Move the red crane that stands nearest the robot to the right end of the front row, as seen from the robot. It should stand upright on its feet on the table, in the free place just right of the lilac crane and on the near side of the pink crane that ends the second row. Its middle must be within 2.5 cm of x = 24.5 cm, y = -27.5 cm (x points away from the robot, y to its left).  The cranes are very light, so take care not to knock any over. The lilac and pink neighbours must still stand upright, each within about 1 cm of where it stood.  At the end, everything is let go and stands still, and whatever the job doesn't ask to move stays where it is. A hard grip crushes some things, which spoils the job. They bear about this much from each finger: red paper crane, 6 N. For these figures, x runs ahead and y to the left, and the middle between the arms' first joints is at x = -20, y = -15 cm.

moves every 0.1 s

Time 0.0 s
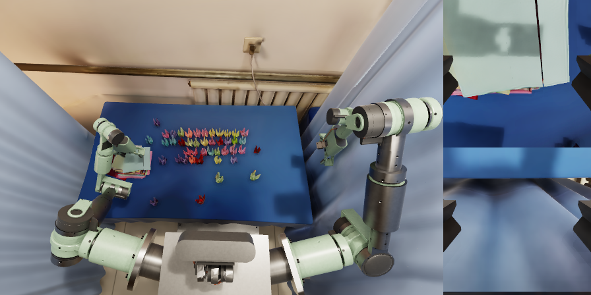C566 R620748353503600502500498600077e601598312 L394776362502600503600498497077e375753317

R497501499499498500500e499501501
R489505495497492500500e496503504 L497498500
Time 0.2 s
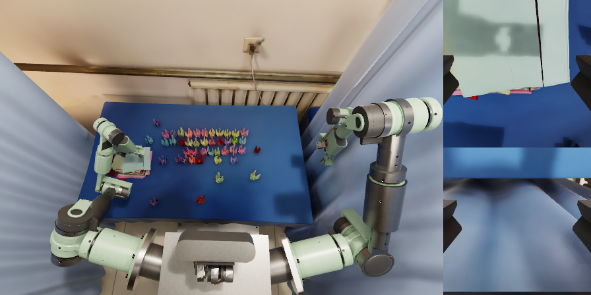C566 R620748353503600502497498600077e600598313 L394776362502600503600498497077e375753317

R479511491494483500500e492507507 L497498500
R468516485492475499500e489510511 L498499500
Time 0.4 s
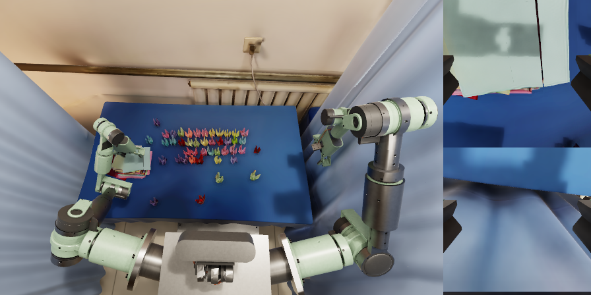C566 R614751352503600498482503598077e599600314 L394776362502600503600498497077e375753317

R460519481490469499500e485513513 L498499500
R455521477488462500500e483517516 L498499501
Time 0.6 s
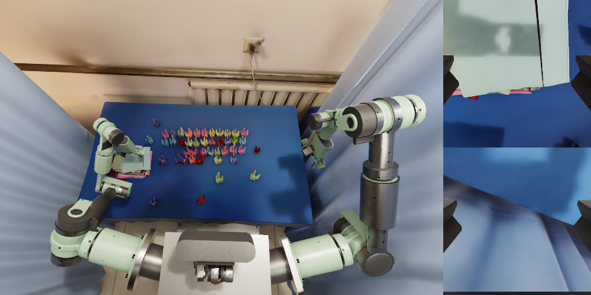C566 R605755348505599491458510590077e596603317 L394776362502600503600498497077e375753317

R451522475487457501500e481520518
R447523472486453502500e478523519
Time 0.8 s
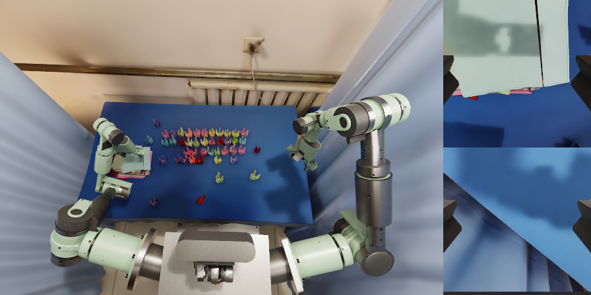C566 R594759343507598484431517570077e593607321 L394776362502600503600498497077e375753317

R444523471487450502500e476526519
R441523470488448504500e475529518
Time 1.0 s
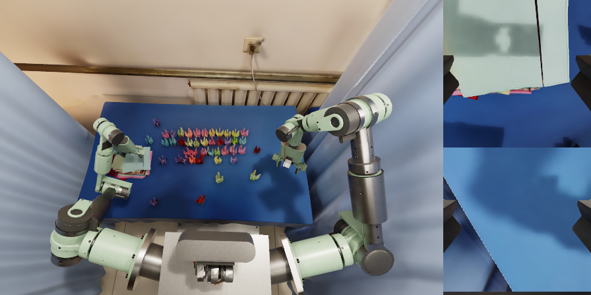C566 R581764337512597479409520537077e588613325 L394776362502600503600498497077e375753317

R438522470488446505500e474531517
R436519472490447506500e473533516
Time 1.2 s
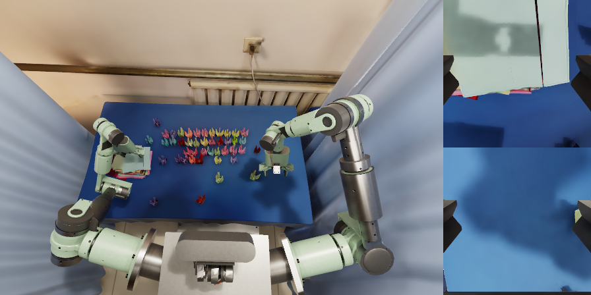C566 R567768332517596477401517496077e583619329 L394776362502600503600498497077e375753317

R431516473492448508500e474533513
R425514472494449510500e473534512
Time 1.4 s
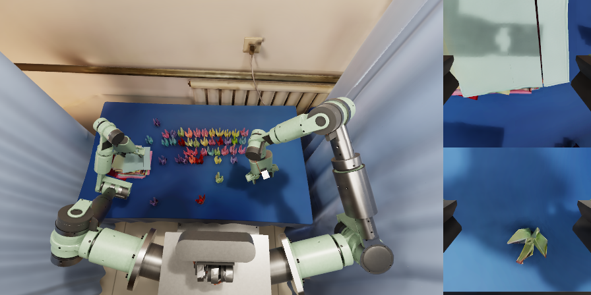C566 R552771327519596479410509458077e578626332 L394776362502600503600498497077e375753317

R424510473496452512500e474533509
R422504473497455513500e475532507
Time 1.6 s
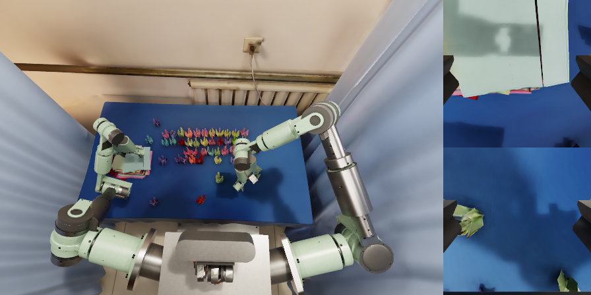C566 R535773323517597484430500429077e573633334 L394776362502600503600498497077e375753317

R420499473499459513500e476533505
R423494474501464513500e477531503
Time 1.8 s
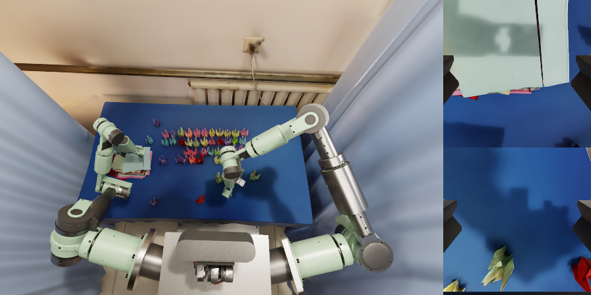C566 R518772318511599489454495411077e568639335 L394776362502600503600498497077e375753317

R428490475502469513500e479528501
R434487477502474513500e482524500
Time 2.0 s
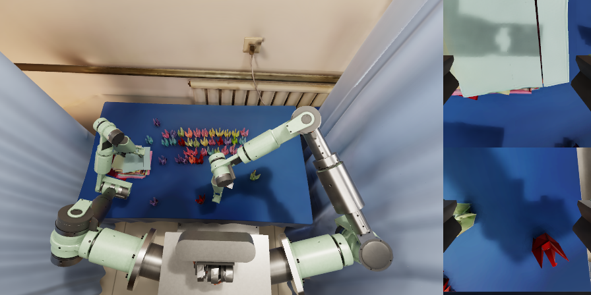C566 R503769314503600492475493403077e564644336 L394776362502600503600498497077e375753317

R445486481502479511500e485520499
R456487484502484509500e487516498
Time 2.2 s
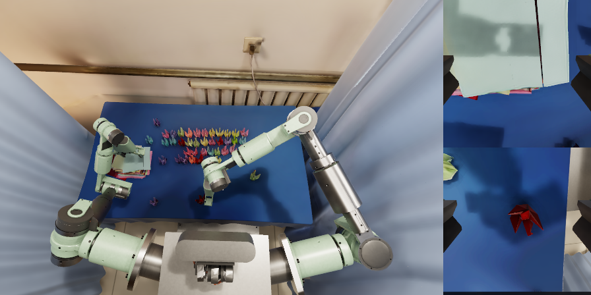C566 R492766311497600494490494401077e561648336 L394776362502600503600498497077e375753317

R469490488502489506500e490512498
R482494492501494503500e494508499
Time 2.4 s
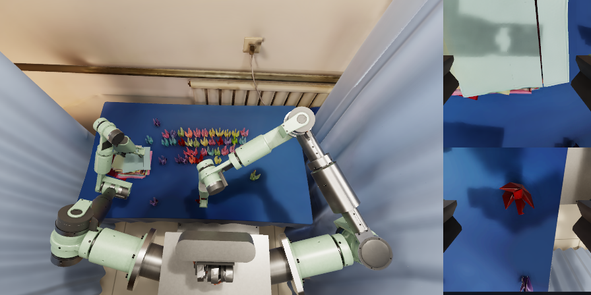C566 R486764310493600495497495400077e560650336 L394776362502600503600498497077e375753317

R493498495e497504500
R498500496
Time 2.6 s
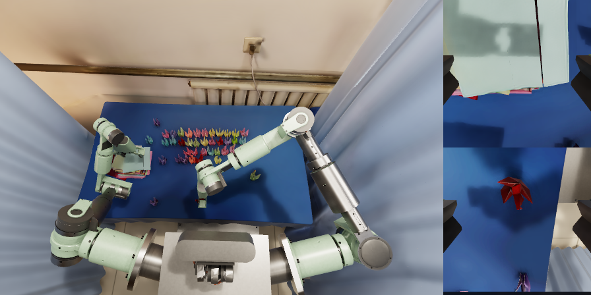C566 R485764310493600495498495400077e559651336 L394776362502600503600498497077e375753317

R500501497
R500501497
R500500497
R499500497
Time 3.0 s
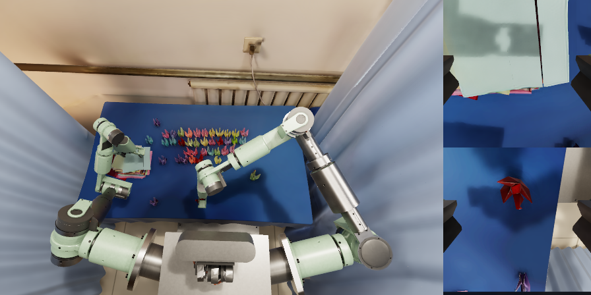C566 R485764309493600495498495400077e559651336 L394776362502600503600498497077e375753317

hold
hold
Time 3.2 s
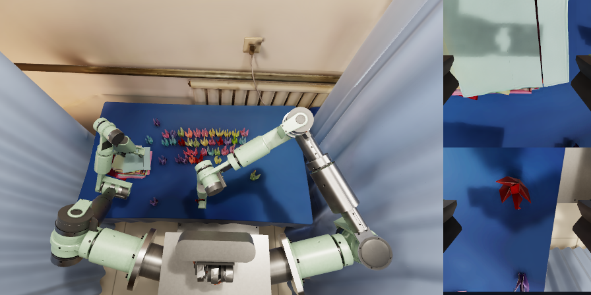C566 R485764309493600495498495400077e559651335 L394776362502600503600498497077e375753317

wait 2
R498501499500500500494
R497502499500500500494
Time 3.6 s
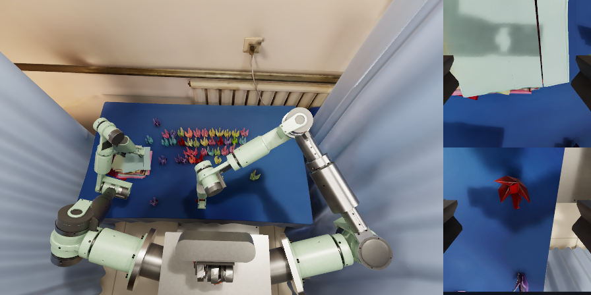C566 R484764309493600495498495400074e558652335 L394776362502600503600498497077e375753317

R496511499500499501495
R496521499499498501500
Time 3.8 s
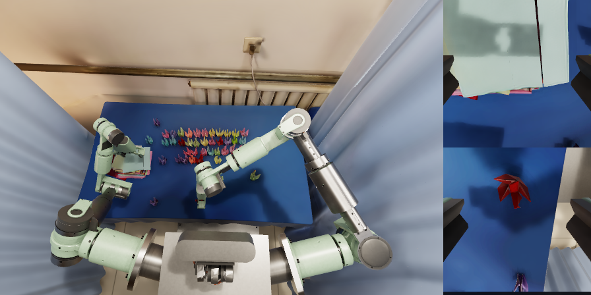C566 R483767309492600495499495400070e558654336 L394776362502600503600498497077e375753317

R497530499499497500500e495529504
R497534499499497500500
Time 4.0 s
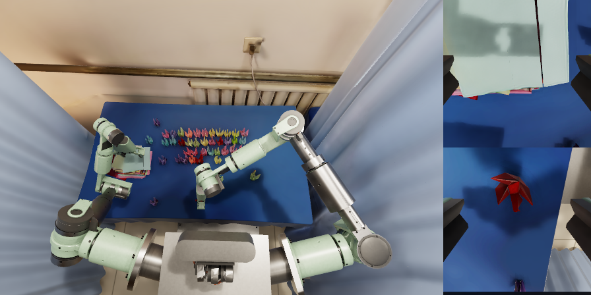C566 R483773309492600494502494400070e557660336 L394776362502600503600498497077e375753317

R498536498
R498536499
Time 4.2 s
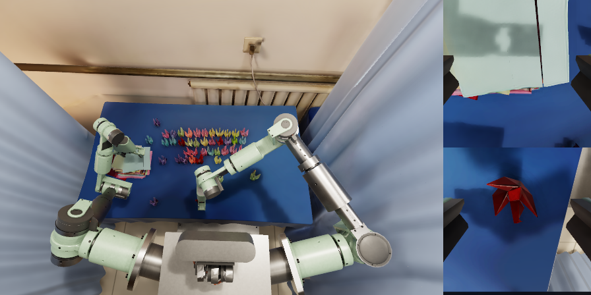C566 R482781309492600494502494400070e555666337 L394776362502600503600498497077e375753317

R497533499
R498531498e497534500
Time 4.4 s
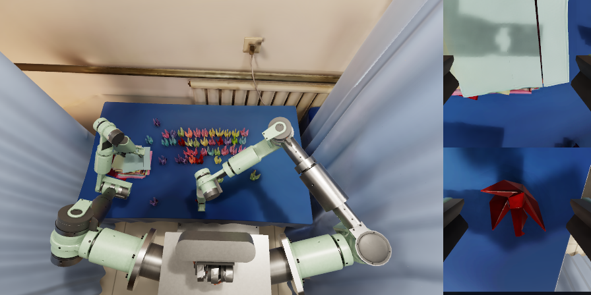C566 R482788309492600494502494400070e554671336 L394776362502600503600498497077e375753317

R498526498e500532501
R499521498
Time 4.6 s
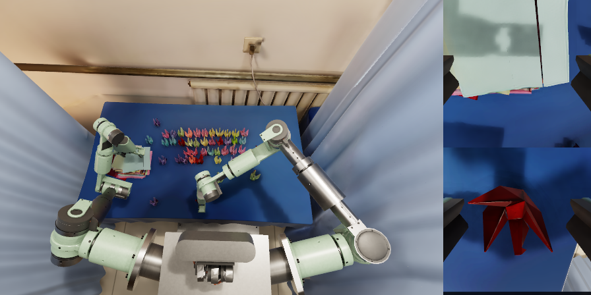C566 R481793308493600494502494400070e554677337 L394776362502600503600498497077e375753317

R499515499
R500510500
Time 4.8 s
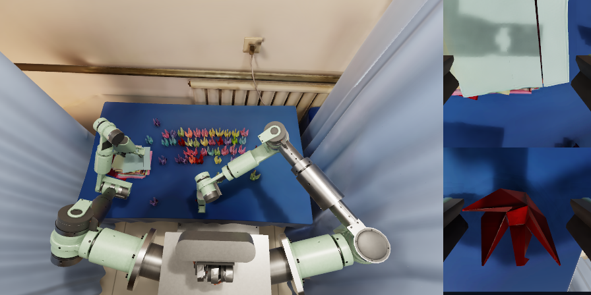C566 R481796309493600494502494400070e554680336 L394776362502600503600498497077e375753317

R499505500e503515501
R499502500e504516502
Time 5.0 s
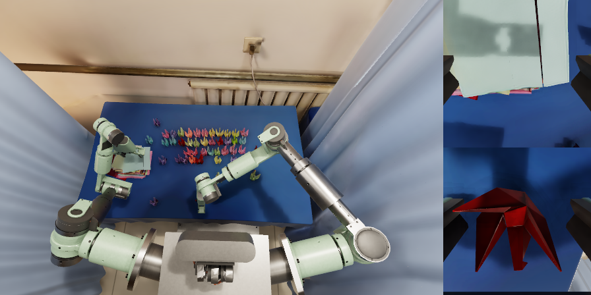C566 R481797308492600494503494400070e554682336 L394776362502600503600498497077e375753317

hold
hold
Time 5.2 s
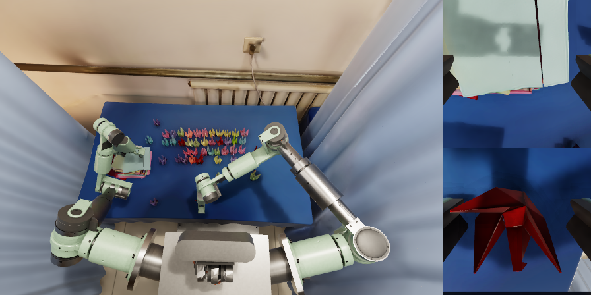C566 R481797308492600494503494400070e555684337 L394776362502600503600498497077e375753317

hold
hold
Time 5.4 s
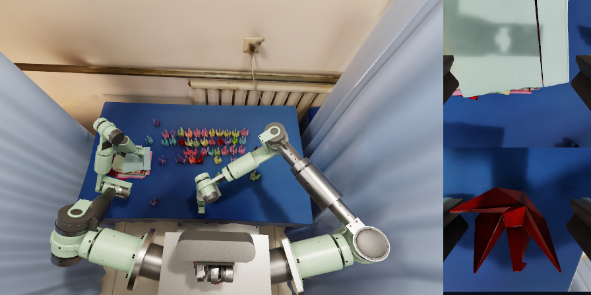C566 R481797308492600494503494400070e555684337 L394776362502600503600498497077e375753317

R500500501500499500482
R500500502500499500482
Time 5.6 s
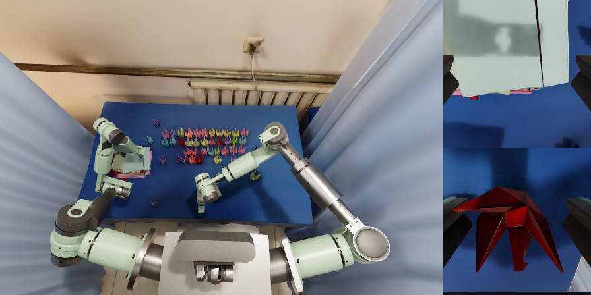C566 R481797308492600494504494400058e555684337 L394776362502600503600498497077e375753317

R500500501500500500487
hold
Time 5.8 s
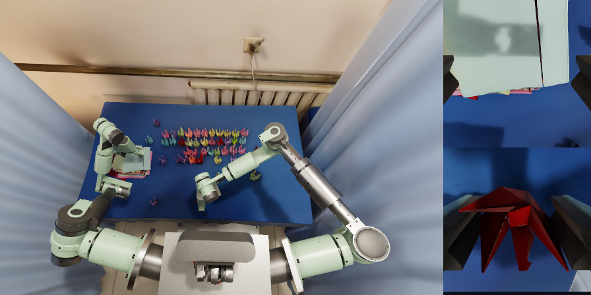C566 R481797309492600494504494400050e555684337 L394776362502600503600498497077e375753317

hold
hold
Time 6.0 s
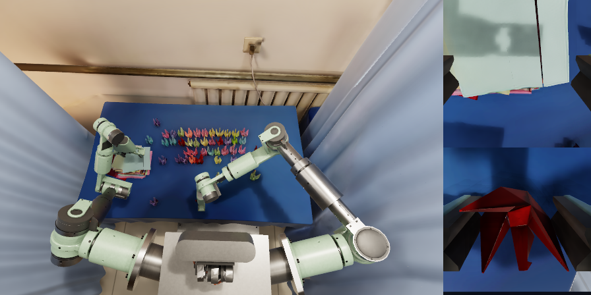C566 R481797309492600494504494400051e555684337 L394776362502600503600498497077e375753317

hold
R500500500500500500495
R500500500500500500495
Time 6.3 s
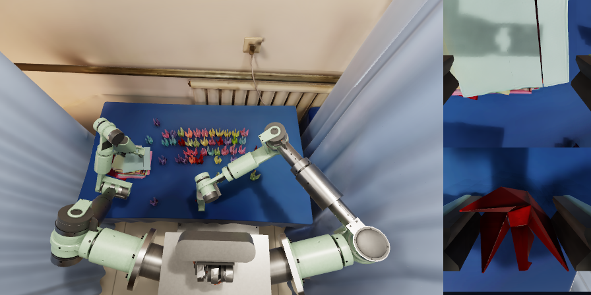C566 R481797309492600494504494400049e555684337 L394776362502600503600498497077e375753317

hold
hold
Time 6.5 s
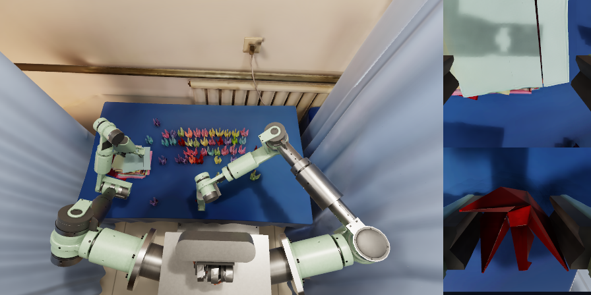C566 R481797309492600494504494400047e555684337 L394776362502600503600498497077e375753317

R500498500e504510501
R500496500e505511502
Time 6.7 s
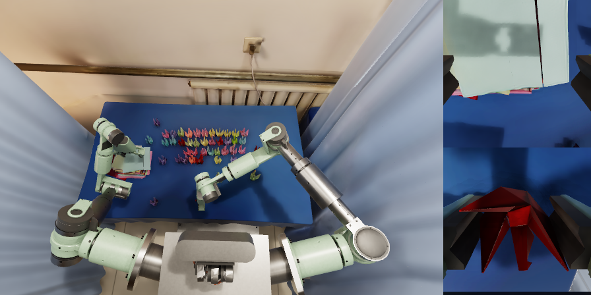C566 R481797309493600494503494400047e556686337 L394776362502600503600498497077e375753317

R500487500
R500478500
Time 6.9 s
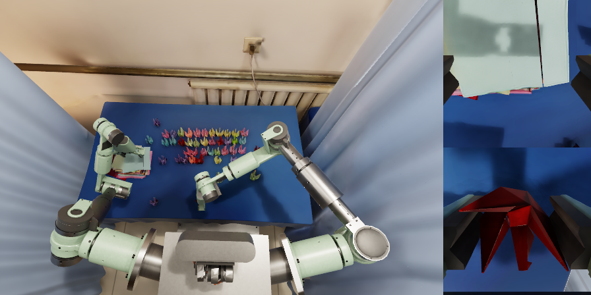C566 R481793308493599493504494400047e556685337 L394776362502600503600498497077e375753317

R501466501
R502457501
